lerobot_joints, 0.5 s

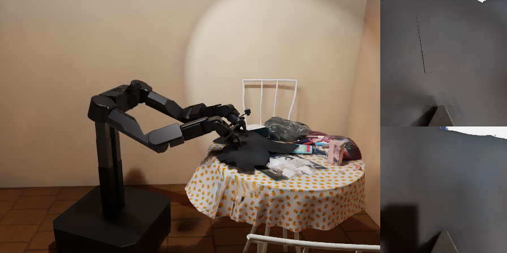R joints -70 3 45 -49 -39 -16 60, 836 -38 76, 70 19 -69, 27 -96 1, 0. L joints 67 -8 -35 55 39 13 -65, 832 100 87, 69 -23 -69, -21 -97 11, 0. Torso joints 160. Base. Camera 1206 -1694 792, -34 87 -34, 93 36 0
{"right_j1.pos": -69.8, "right_j2.pos": 2.6, "right_j3.pos": 44.9, "right_j4.pos": -49.5, "right_j5.pos": -39.3, "right_j6.pos": -15.6, "right_j7.pos": 60.4, "right_grip.pos": 0, "left_j1.pos": 66.8, "left_j2.pos": -7.8, "left_j3.pos": -35.1, "left_j4.pos": 54.7, "left_j5.pos": 39.3, "left_j6.pos": 13.4, "left_j7.pos": -64.5, "left_grip.pos": 0, "t1.pos": 159.9, "forward.pos": 0.0, "left.pos": 0.0, "turn_left.pos": 0.0}

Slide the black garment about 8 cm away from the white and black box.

{"right_j1.pos": -69.8, "right_j2.pos": 1.7, "right_j3.pos": 45.0, "right_j4.pos": -47.6, "right_j5.pos": -39.7, "right_j6.pos": -15.1, "right_j7.pos": 60.2, "right_grip.pos": 0, "left_j1.pos": 67.2, "left_j2.pos": -6.8, "left_j3.pos": -35.3, "left_j4.pos": 52.7, "left_j5.pos": 39.8, "left_j6.pos": 13.0, "left_j7.pos": -64.3, "left_grip.pos": 0, "t1.pos": 159.9, "forward.pos": 0.0, "left.pos": 0.0, "turn_left.pos": 0.0}
